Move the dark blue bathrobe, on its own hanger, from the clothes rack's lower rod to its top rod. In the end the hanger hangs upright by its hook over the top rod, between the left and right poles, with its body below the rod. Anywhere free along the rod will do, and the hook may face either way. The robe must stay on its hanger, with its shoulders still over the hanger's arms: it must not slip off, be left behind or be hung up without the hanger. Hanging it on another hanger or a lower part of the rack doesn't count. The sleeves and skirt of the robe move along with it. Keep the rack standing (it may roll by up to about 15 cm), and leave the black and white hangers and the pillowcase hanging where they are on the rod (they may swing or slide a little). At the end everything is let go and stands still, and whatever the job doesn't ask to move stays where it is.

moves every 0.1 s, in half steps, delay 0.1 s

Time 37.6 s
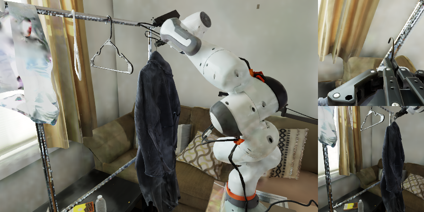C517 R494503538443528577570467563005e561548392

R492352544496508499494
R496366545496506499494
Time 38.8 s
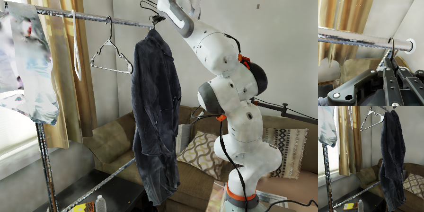C517 R492477546447532579572468561005e557540412

R494498491
R495504494
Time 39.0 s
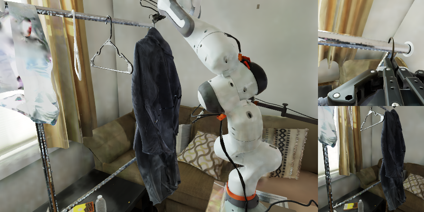C517 R492476545447531579572468561005e557539413

R498506496
R501506498
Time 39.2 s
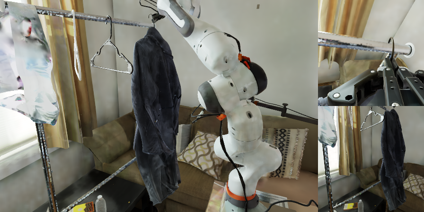C517 R492475545447531579572468562005e557539413

R501506498
R503506500
R503506500
R503506500
R503506500
R504504498
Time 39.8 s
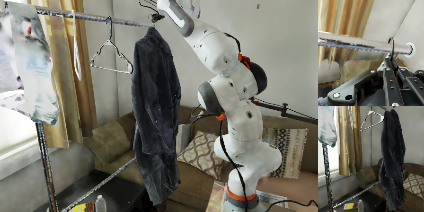C517 R491475545447531579572468562005e557539413

R502504497
R502500497
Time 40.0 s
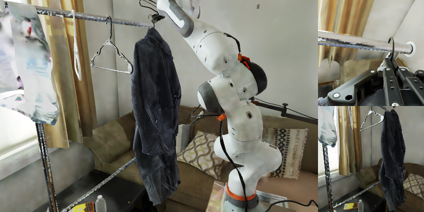C517 R491476545447532579572468561005e556540413

R503500500
R503498500
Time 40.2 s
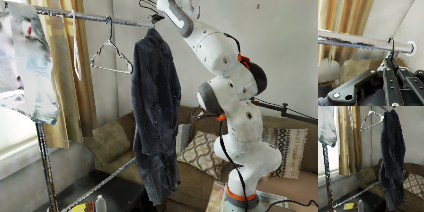C517 R491476545447532579572468561005e556540412

R503496500
hold
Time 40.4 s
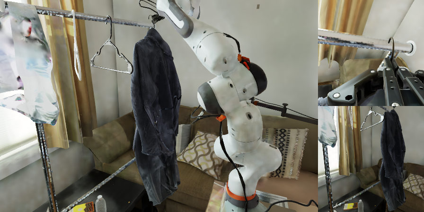C517 R492477545447532579572468561005e556540412

hold
hold
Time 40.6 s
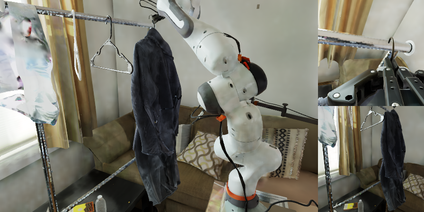C517 R492476545448532579573468561005e556540412

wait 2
R486500505
R476502512498498499495
R467502517
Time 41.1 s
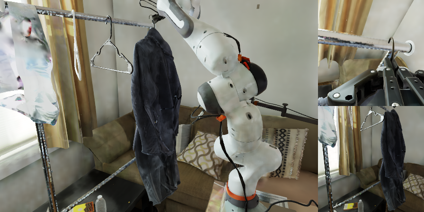C517 R492476545448532579573468561005e556540412

R461502525497498498495
R461496531494500498495
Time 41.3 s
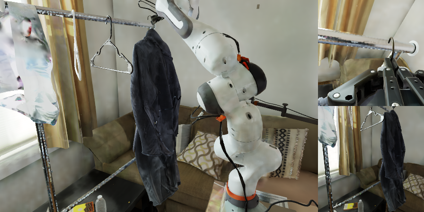C517 R490478545447532578572468562005e556540413

R463492535
R466490534494500498494
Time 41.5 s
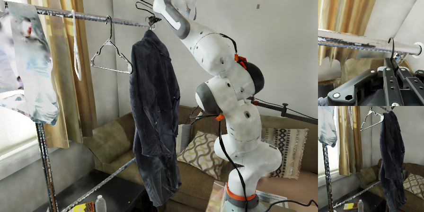C517 R487479546447533578571468562005e555540414

R464490533494500498494
R472498527
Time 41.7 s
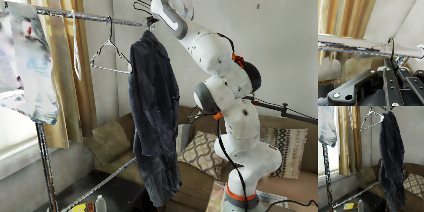C517 R484479548447534578571468562005e554540417

R481504521
R489508514
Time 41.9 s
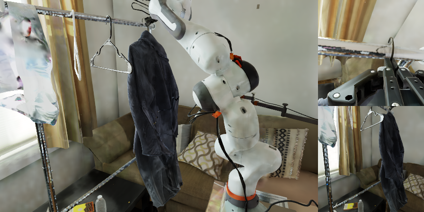C517 R482480550448535578571468563005e553539419

R493510510
R493514510
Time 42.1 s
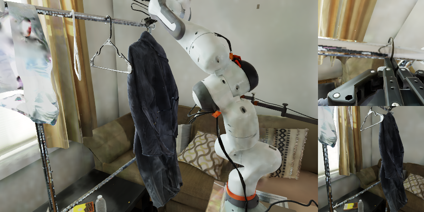C517 R482480550447535577571468563005e553539419

R494520511
R494524508
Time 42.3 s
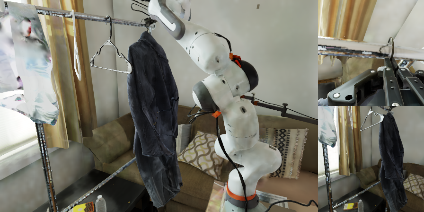C517 R482481550448536577571468563005e553539419

R494520505
R492514504
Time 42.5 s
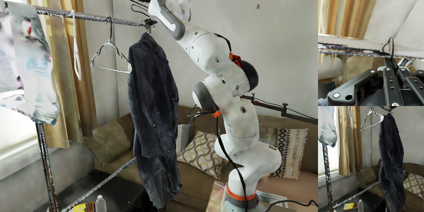C517 R482482551448537577571469563005e553539419

R493508502
R495504504
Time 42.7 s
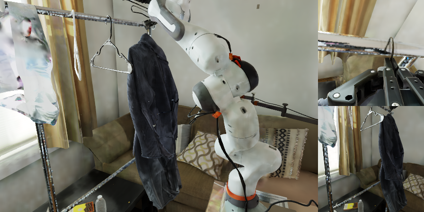C517 R482483551448537577571469563005e553539419

R495502504
R495502504
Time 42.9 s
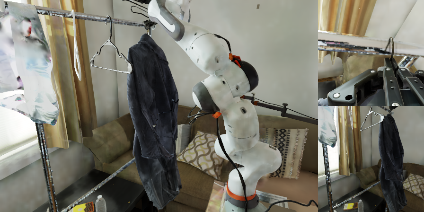C517 R482483551448537577571469563005e553540419

R496502502
R496502502
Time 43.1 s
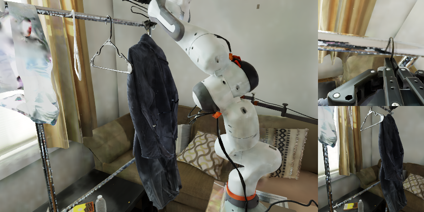C517 R482484551448537577571469563005e553540418

R496500502
hold
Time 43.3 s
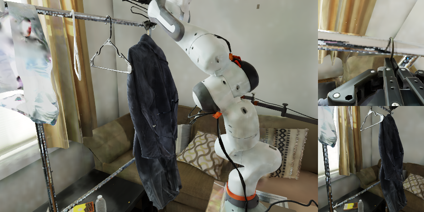C517 R482484551448536577571469563005e553540418

hold
hold
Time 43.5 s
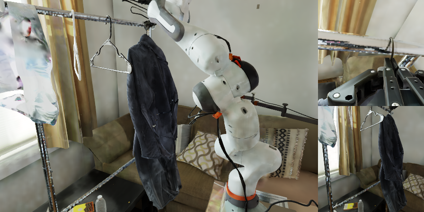C517 R481484551448536577571469563005e553540418

hold
hold
R502498501501500498526
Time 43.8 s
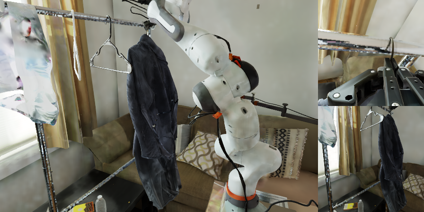C517 R481484551448536577571469563005e553540418

R502498501501500498526
R502498501500500497525
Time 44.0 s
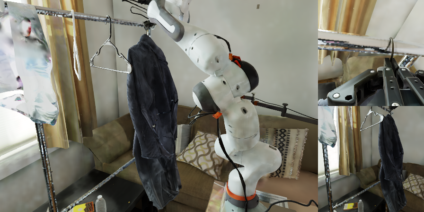C517 R481483551448535578572469562011e553540418

R500518500494500495515
R500526503492500494506
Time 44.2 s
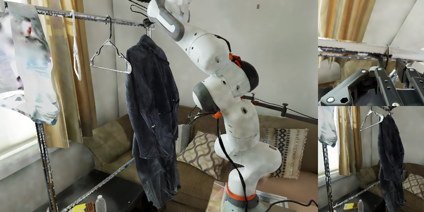C517 R481480551447532579572468561028e553540418

R498528503492498494500
R499524504494500495500
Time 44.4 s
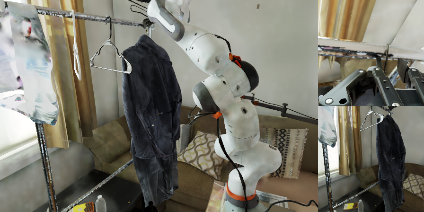C517 R481481551447533578572468562031e553540418

R500518503
R502510504
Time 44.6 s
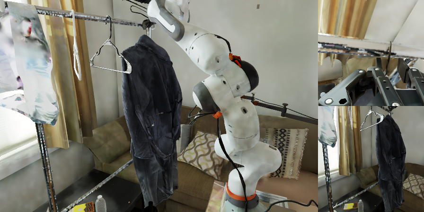C517 R481482551447535577571469563031e553540418

R503506502
R503502502
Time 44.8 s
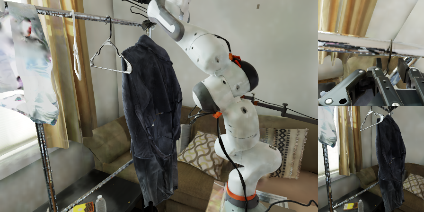C517 R481483551447536577571469563031e553540418

hold
R515492481500500500511
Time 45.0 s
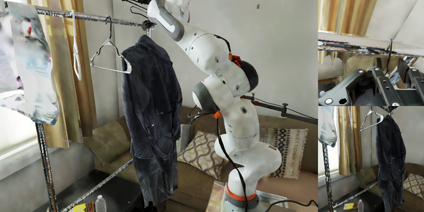C517 R481484551448536577571469563031e553540419

R528482461500500500511
R545458431500500500529
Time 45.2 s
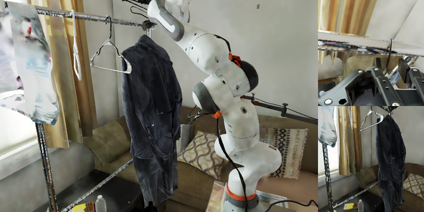C517 R482483551448536577571469563038e553540418

R556436407500500500520
R555410399502498501537
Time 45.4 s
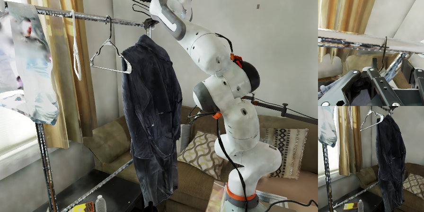C517 R484482549449537577572469562043e553540417

R551392401502498501527
R532418432500498503517
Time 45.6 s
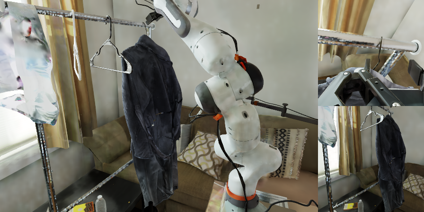C517 R489476542449537578571468562063e554540415

R518450461498498503508
R507478488
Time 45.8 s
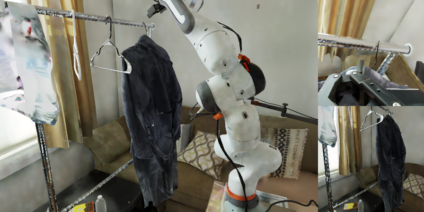C517 R492468534449536578571466562080e556539414

R506490499
R504492501
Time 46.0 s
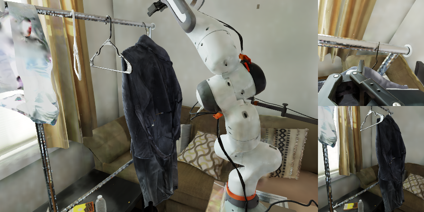C517 R492467533448536578571466562080e556539415

R503490500
R500492497
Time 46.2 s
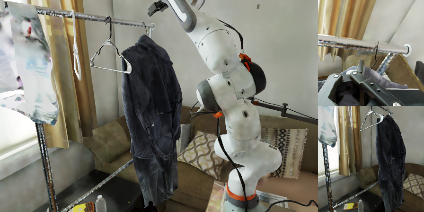C517 R493467534448536577571467563080e556539415

R498494496
R498498496
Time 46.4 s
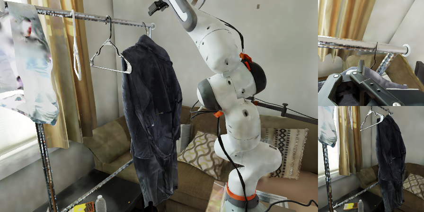C517 R493466534448536577571468563080e557539416

R497500498
R497502498
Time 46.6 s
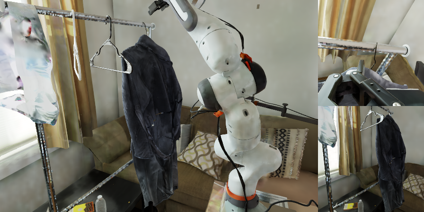C517 R493466534448536577571468563080e557538416

R497502498
hold
